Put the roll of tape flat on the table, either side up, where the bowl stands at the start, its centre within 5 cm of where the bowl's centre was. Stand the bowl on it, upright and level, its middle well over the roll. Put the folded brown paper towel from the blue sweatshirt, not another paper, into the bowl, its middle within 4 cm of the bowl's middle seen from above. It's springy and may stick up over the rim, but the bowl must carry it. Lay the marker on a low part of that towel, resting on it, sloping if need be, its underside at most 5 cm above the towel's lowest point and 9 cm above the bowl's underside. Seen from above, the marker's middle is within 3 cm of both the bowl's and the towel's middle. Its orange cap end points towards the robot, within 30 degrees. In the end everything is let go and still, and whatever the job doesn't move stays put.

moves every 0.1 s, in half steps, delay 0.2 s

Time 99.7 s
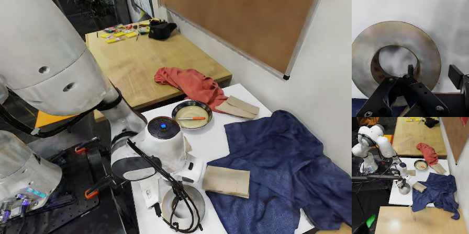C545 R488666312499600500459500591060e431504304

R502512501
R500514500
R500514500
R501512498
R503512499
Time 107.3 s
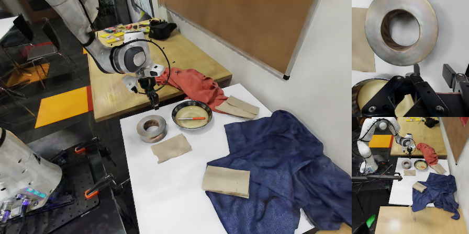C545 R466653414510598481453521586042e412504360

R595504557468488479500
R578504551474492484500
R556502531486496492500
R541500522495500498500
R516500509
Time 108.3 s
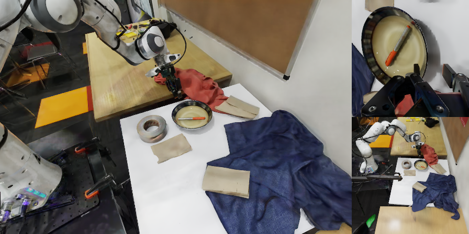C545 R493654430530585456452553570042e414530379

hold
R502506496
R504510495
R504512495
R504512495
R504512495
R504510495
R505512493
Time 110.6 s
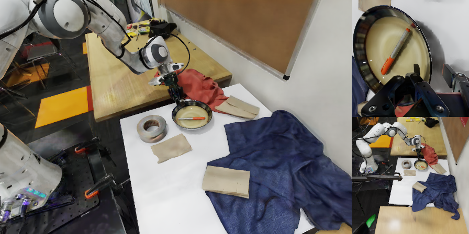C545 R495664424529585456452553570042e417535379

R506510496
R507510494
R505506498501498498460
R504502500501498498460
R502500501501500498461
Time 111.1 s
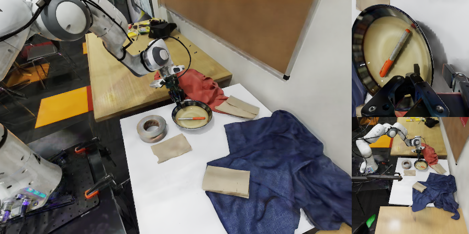C545 R496667423529585456452553570041e418536379

R501500498500500500472
R500500500500500500482
R500502500500500500492
hold
hold
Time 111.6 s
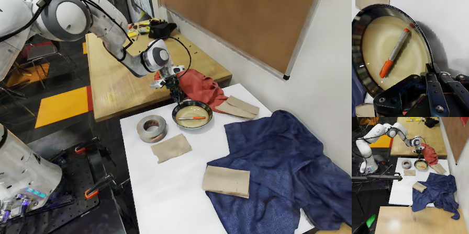C545 R497667423529585456452553570004e418536379

R500496500
R500490500
R500486500
R501482498
R499482497
R499484497
R500484500
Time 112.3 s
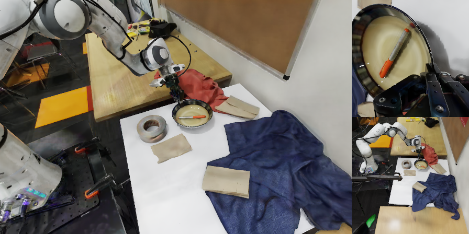C545 R497665423529585456452553570004e418535379

R498484499
R498484499
R499490497
R499496497
hold
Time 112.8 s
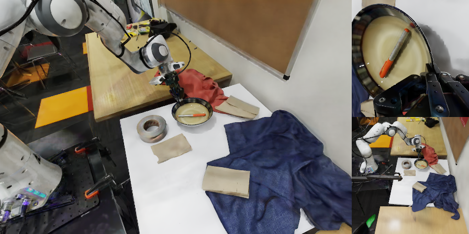C545 R497662423529585456452553570004e417533378

hold
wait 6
R500478500
R500458500
R485430495
R468420493
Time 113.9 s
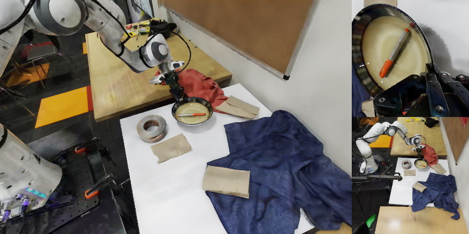C545 R497659423530585456452553570004e416530377

R421432481
R388446471
R364476462
R367486464
R374506465
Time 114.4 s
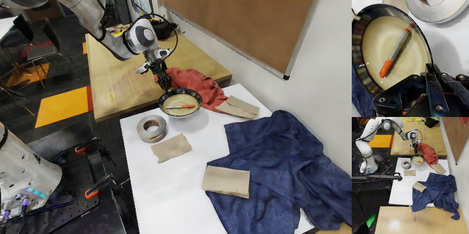C545 R480642419529585455452553570004e407513372

R375518465
R400534474
R426542481
R466544492
R486544496
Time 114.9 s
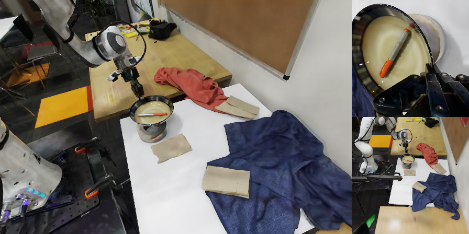C545 R449646411529585456452553570004e396502368

R499534502
R501526503
R501512503
R502504501
R502500501501500498537
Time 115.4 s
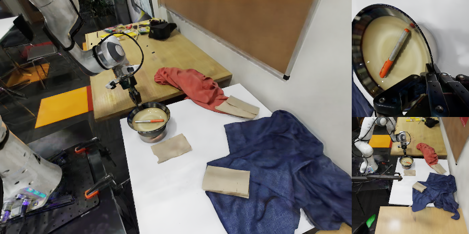C545 R446654410529585456452553570004e396505371

R502502501501500498537
R500502500500500500534
R498502499500500500524
R500502500500500500514
hold
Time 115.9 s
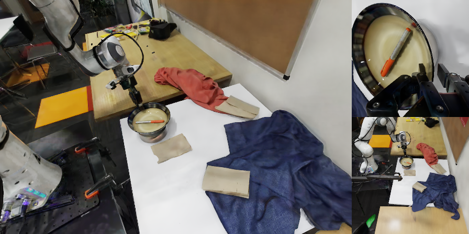C545 R446654410530585456452553570031e396505371

hold
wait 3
R493482510
R488464519
R483440519501504503500
R485432513505506504500
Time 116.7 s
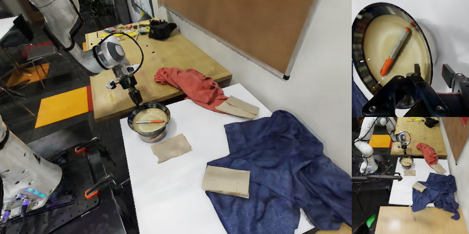C545 R446653412530585456452553570041e396504370

R509448480519522512494
R526466450533538519494
R546492430543546521500
R546506430547548518500
R534522436546546514500
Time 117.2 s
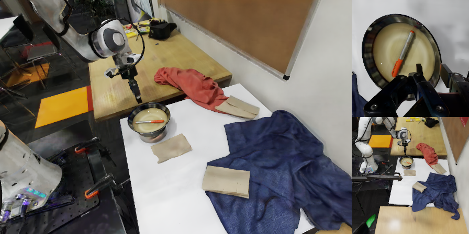C545 R448640408514593467465536587034e397495359

R536524437547546507500
R528516451531528503500
R517510466516512503500
R505502493505504502500
hold
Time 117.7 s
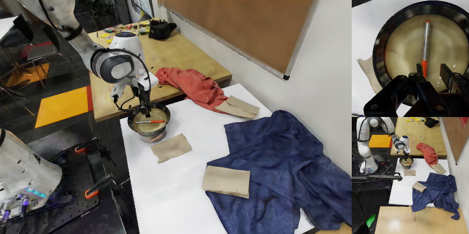C545 R459645392500600498498502600034e404490345

hold
hold
hold
hold
R498506499
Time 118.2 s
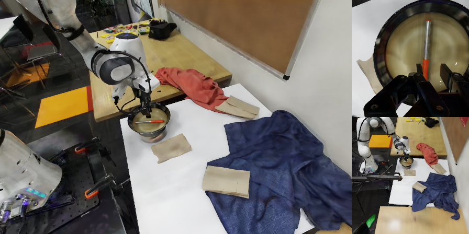C545 R459645392500600500499500600034e405490344

R498512499
R499514502
R498514504
R498512504500498500500
R499512502
R501512503
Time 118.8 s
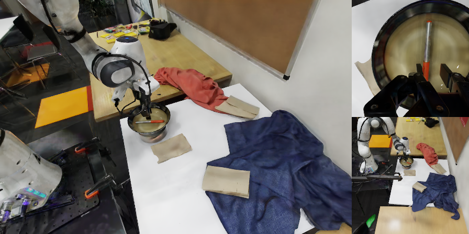C545 R459648392500600500499500600034e406492345

R501512503
R499512502
R499514502
R499514502498498499500
R501512503
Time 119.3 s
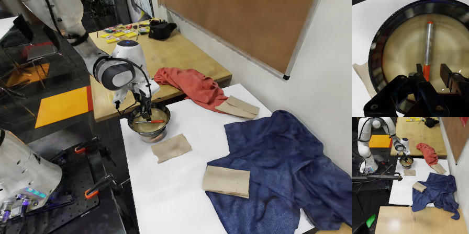C545 R458651392500600500498500600034e408493347

R502512501
R503512499
R503512499
R502514501
R502514501
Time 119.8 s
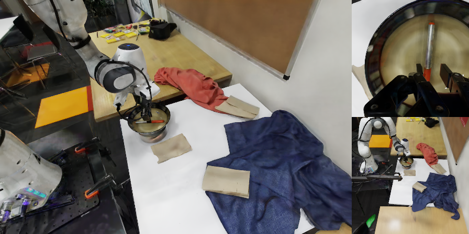C545 R458654392500600500498500600034e410495349

R502514501
R502512501
R502512501
R502512501
R502508501500500500466
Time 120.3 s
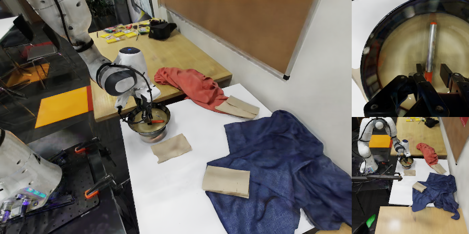C545 R458657392500600500498500600034e412497351

R502502501500500500466
R502500501500500500469
R500500500500500500479
R500500500500500500488
R500500500500500500488
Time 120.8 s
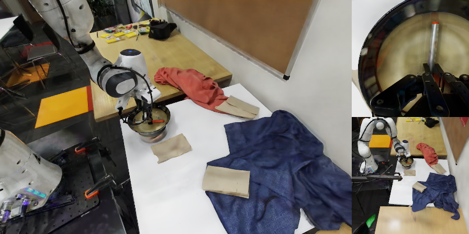C545 R458659392500600500498500600013e412498351

R500494500500500500488
R500488500
R500486500
R498486499
R498486499
R498488499
R497486497
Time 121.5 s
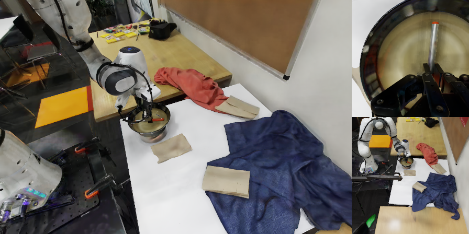C545 R458656393500600500498500600013e411497350

R497486497
R499486497
R498492499
hold
hold
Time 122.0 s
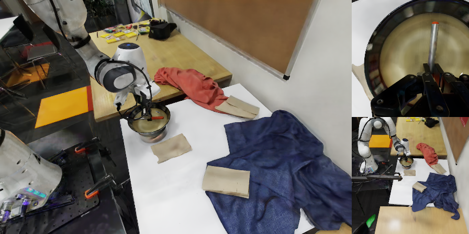C545 R458653393500600500498500600013e409495348

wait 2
R500482500
R501464498
R515432500500490500490
R528418501500482500490
R570436504499452502490
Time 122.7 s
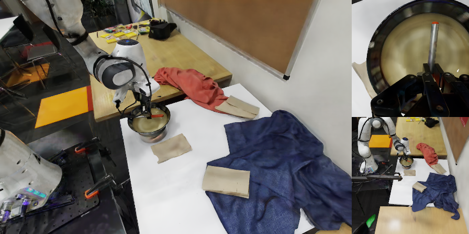C545 R459648393500600500496500600013e408493346

R598462510499426502490
R621500513499416502490
R617520516499414502490
R609538519499412502490
R610546518499412502490
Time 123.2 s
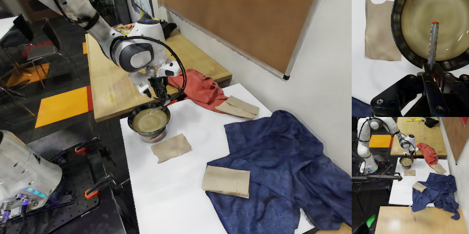C545 R480638395500600500443500582013e412494342

R601564514499412502490
R594574515502412501490
R575588513502416501490
R563594510500422500490
R538586508499448502490
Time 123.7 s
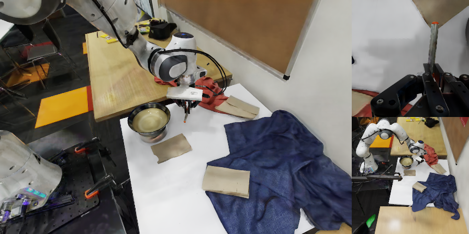C545 R505654399500600500401500514013e432513344

R523572508500472500490
R510548502500488500490
R504536500
R504524500
R504520500
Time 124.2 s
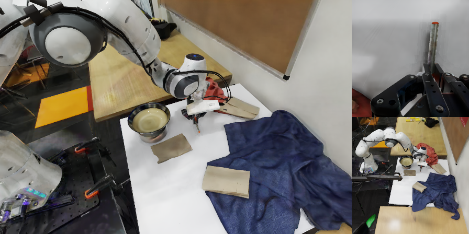C545 R512673400500600500402499480013e443530345

R502510501
R503504499
R503502499500500500520
R503502499500500500520
R503502499500500500520
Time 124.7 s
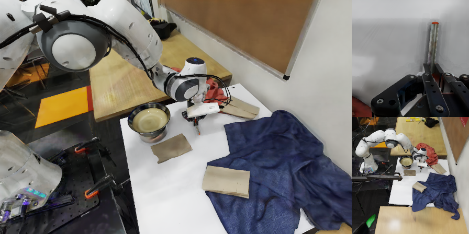C545 R512676400500600500402499480013e444533345

R501502498500500500510
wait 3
R500484500
R500466500
R502438479500508500500
R502424460499516502500
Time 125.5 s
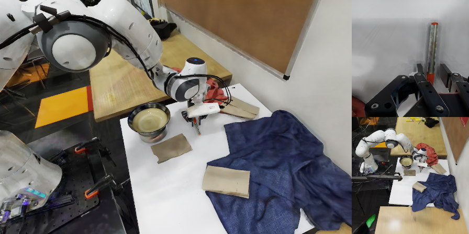C545 R513675400500600500402500480032e443532344

R510434422500546500522
R515450400500572500522
R518470390500584500519
R517476396500586500509
R516482398500588500500
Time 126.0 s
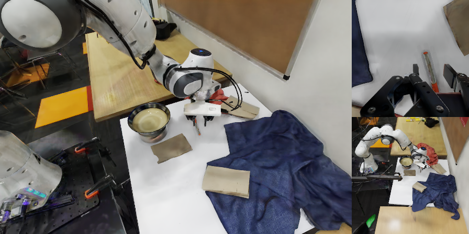C545 R517660382500600499402500521050e439519338

R516486398501588498500
R518488394501586498500
R519492397500586500500
R519494397500586500500
R519496397500588500500
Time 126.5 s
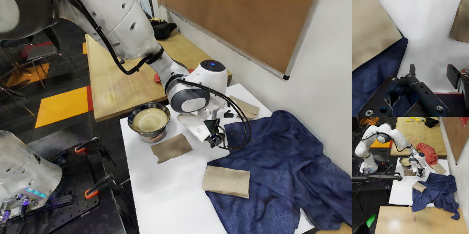C545 R522657354500600500449500586055e438513332

R520500395500586500500
R520502395500586500500
R520508404500564500500
R520508415500540500500
R514508443502520501500
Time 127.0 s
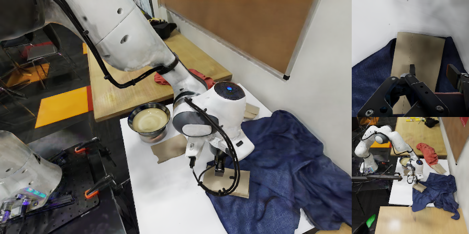C545 R528657325500600499525500597055e439514328

R508506462501508503500
R502502490
R501498503
R500498504
R498498504
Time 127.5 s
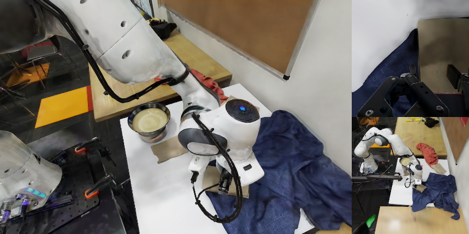C545 R530659313499600499538501592055e442517324

hold
R498498504
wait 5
R499506497
R499510497501498498500
R502514496
R503516497
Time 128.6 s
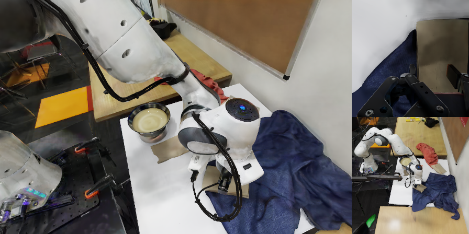C545 R530659314499600500538501592055e442517324

R503516499500498500500
R504514500
R504516500500496500500
R503516497
R503516497
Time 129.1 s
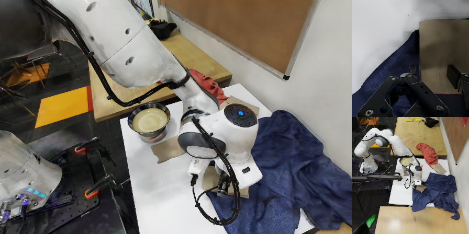C545 R530662313499600500537501593055e443519324

R503514497
R504514502
R504516502
R504516502
R504516500
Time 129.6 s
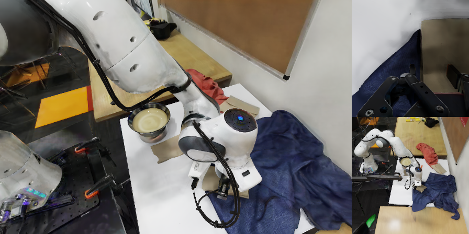C545 R530665313499600499536501593055e444521324

R504514502
R504518502
R500500500
R500500500
hold
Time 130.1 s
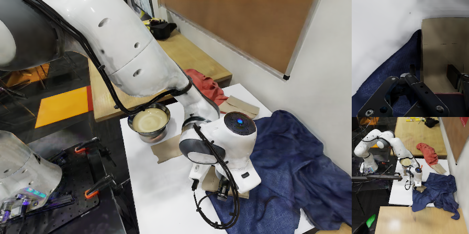C545 R530668313499600499536501593055e445523324

hold
R502504501500500500460
R502504501500500500460
R502504501500500500460
R499506497500500500460
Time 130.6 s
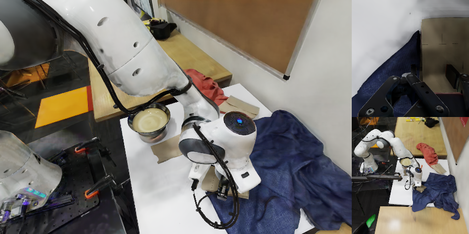C545 R530667313499600500536501593046e445522324

R499504497500500500468
R500504500500500500468
R500504500500500500468
R500504500
R500488500
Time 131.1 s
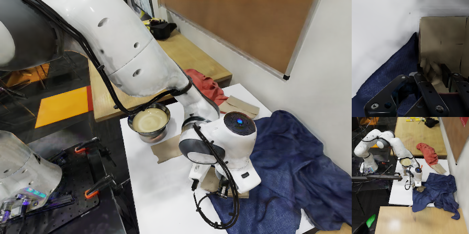C545 R530667313499600500536501593033e444522323

R500472500
R500438500
R498414499
R496412500
R496426500
R496464500
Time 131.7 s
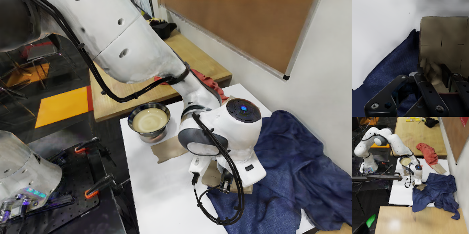C545 R531655313500600500536500593032e441516323

R497488501
R498504499
hold
hold
hold
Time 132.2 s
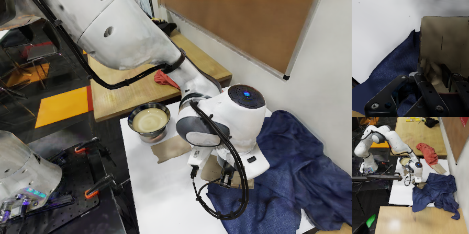C545 R530648313499600500536500593032e437511323

hold
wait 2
R487494514
R475490526
R447482557502506501490
R430478576504510502490
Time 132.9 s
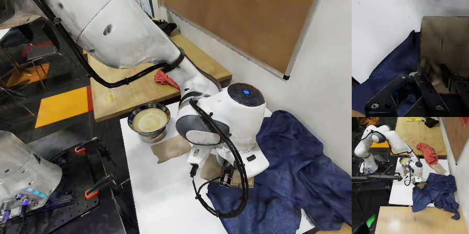C545 R529648314499600500536501593032e436509324

R416476592507516503490
R415476596511520505490
R415482596511522505490
R415484596511522505490
R415486600512522503490
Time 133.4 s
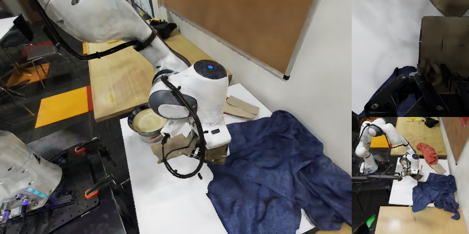C545 R510642335495600506548497588032e425499329

R416486598514522504490
R415490596513522501490
R415494596513522501490
R414498598513522501490
R414498598513520501490
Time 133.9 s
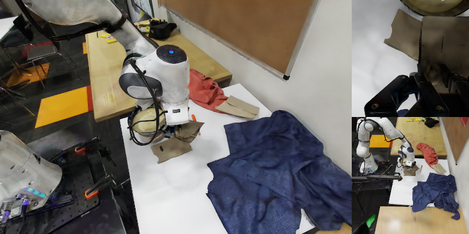C545 R488638361493598517565491576032e413491332

R415504596513520499490
R412512592512520498490
R418528578509516500490
R426538566507510499490
R449550528
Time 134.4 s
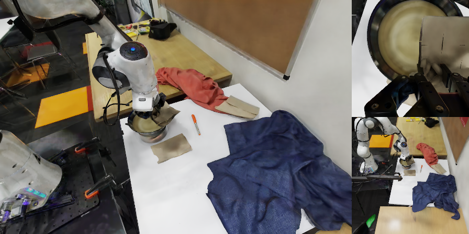C545 R465640386496596528577485562032e405488336

R466556498
R482546481
R487534485
R488520493
R490516493
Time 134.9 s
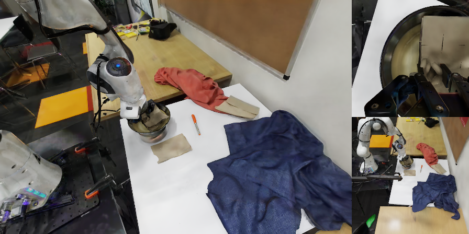C545 R453651390497595531579484559032e411493342

R497510497
R501504498
R501500498498500499516
R500500500498500499516
R499502497498500499516
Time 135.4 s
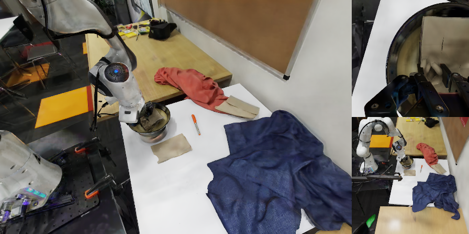C545 R452654389497595531579483559032e414494342

R501502498500500500509
hold
hold
hold
hold
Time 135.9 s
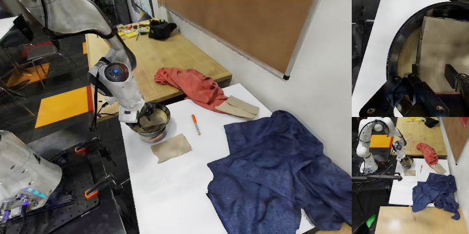C545 R452654388498595530579483559048e414494342

hold
hold
hold
hold
hold
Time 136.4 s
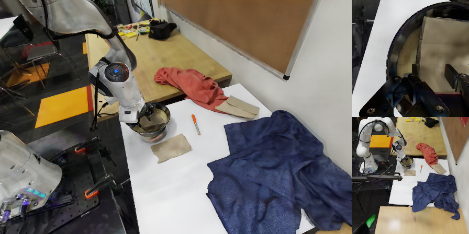C545 R452654388497595530579483559048e414495342

hold
hold
hold
hold
hold
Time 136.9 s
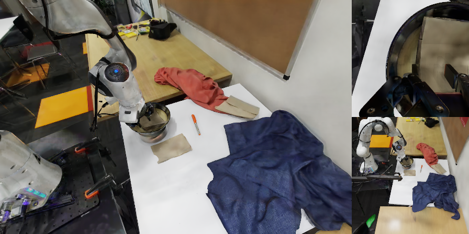C545 R452654388497595530579483559048e414494342

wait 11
R500480500
R500462500
R503430499
R503414499
R541420505493508501486
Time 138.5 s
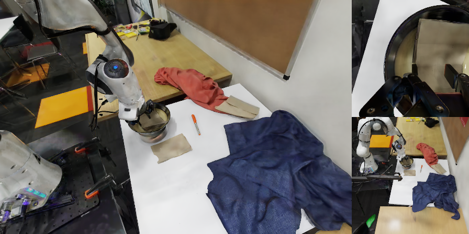C545 R452649389498595531579483559048e410492341

R578436512488514502486
R614468519484520502489
R624486521484524502500
R626510522481526503500
R625522524481526503500
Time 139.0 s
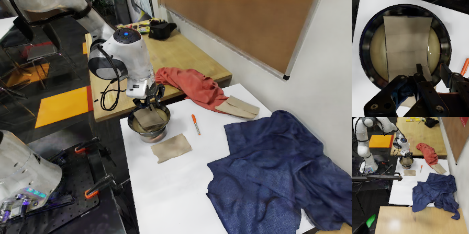C545 R470633392501597524585486550034e402487337

R621540522481524503500
R615552522481524505500
R600576520481524505500
R592590518481524505500
R562594512486516503500
